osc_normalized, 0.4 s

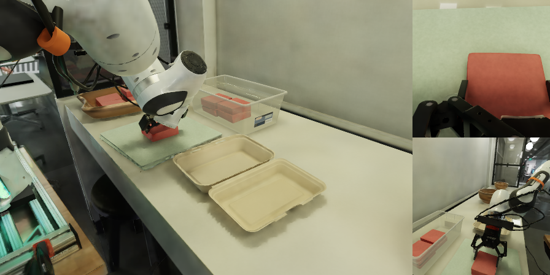R 452 54 34, 7 69 -72, 100 -9 0, 88. Camera 25 -689 409, 58 68 -45, 75 -66 -5

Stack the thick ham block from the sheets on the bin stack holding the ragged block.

[0.001, 0.000, -0.006, -0.212, 0.022, -0.001, -1.00]
